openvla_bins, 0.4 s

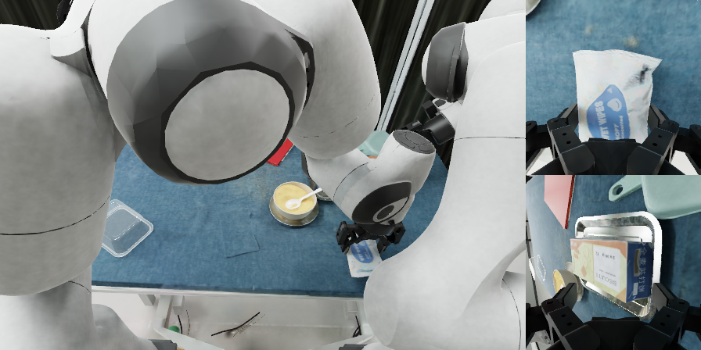R 396 -61 903, -76 50 42, 65 51 56, 85. L 238 176 723, -2 71 71, 100 -1 4, 75. Camera 686, 2 -71 -71

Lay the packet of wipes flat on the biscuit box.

132 124 124 128 128 128 255 128 128 128 128 128 128 106
